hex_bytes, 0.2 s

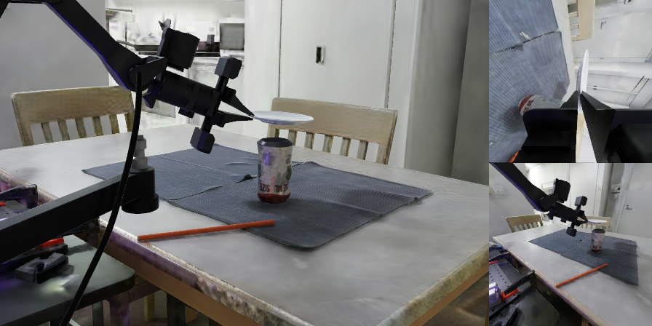R 9 158 1003, 86 36 36, 33 -93 14, 2. Camera 318, 0 25 97, 100 -1 0

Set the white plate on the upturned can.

6017406DA7A879482DFFF
